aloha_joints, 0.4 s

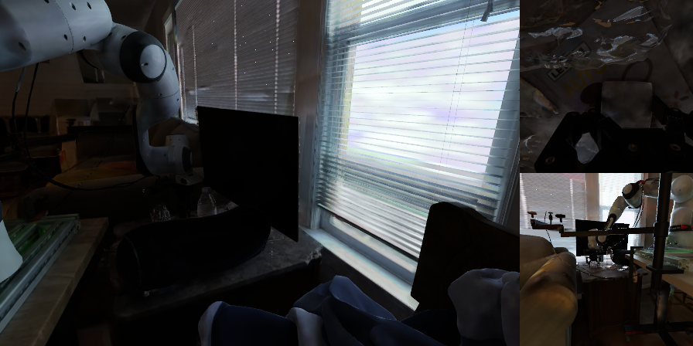R joints 44 68 14 -88 -38 151 93, 554 -337 15, 0 -4 -100, 99 -15 0, 73. Camera -486 -344 490, 93 -26 -26, -27 -96 1
[0.759, 1.183, 0.253, -1.535, -0.663, 2.632, 1.622, 0.82]

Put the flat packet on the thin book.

[0.759, 1.185, 0.252, -1.534, -0.663, 2.632, 1.619, 0.99]
